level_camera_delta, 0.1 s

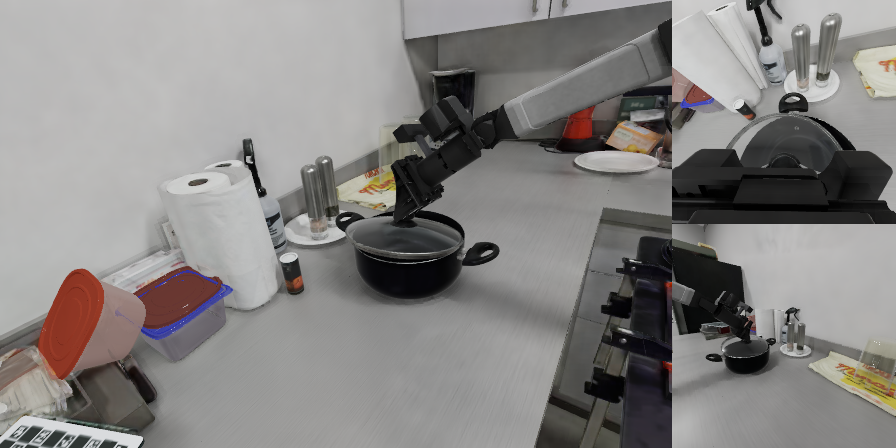R 104 327 665, -69 61 39, 61 21 77, 42. Camera 483, -6 44 89, 99 13 0

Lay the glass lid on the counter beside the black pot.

R499497501500499501458
